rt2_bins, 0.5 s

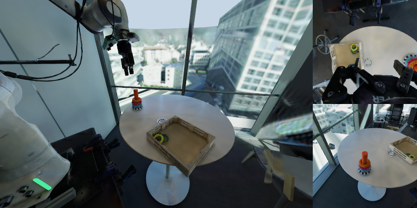R 452 126 377, -7 -25 -97, 8 96 -25, 88. Camera 202 -441 502, 55 69 -47, 78 -63 0

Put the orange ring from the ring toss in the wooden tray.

0 139 154 101 133 104 131 0
